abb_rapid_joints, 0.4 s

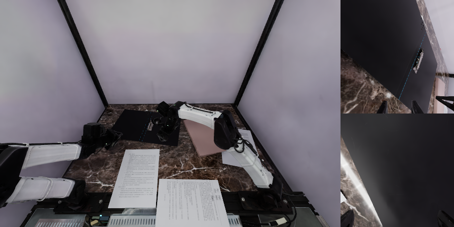R joints 53 146 135 -62 -3 -10, 352 36 56, 13 26 -96, 87 -49 -1, 95. L joints -10 69 19 17 11 -62, 316 310 89, 75 -33 -57, 35 -52 78, 25. Camera -165 3 675, 76 0 -65, 0 -100 -1
T_ROB_R: MoveAbsJ [52.9,146.0,134.6,-61.9,-2.9,-10.2], vmax, fine, tool0;
T_ROB_R: g_MoveTo 95.2;
T_ROB_L: MoveAbsJ [-9.9,68.8,18.9,16.7,11.2,-62.4], vmax, fine, tool0;
T_ROB_L: g_MoveTo 25.4;

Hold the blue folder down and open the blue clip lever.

T_ROB_R: MoveAbsJ [50.3,146.6,132.9,-63.7,-3.0,-13.5], vmax, fine, tool0;
T_ROB_R: g_MoveTo 95.8;
T_ROB_L: MoveAbsJ [-16.1,77.3,27.9,11.6,5.2,-56.2], vmax, fine, tool0;
T_ROB_L: g_MoveTo 20.1;
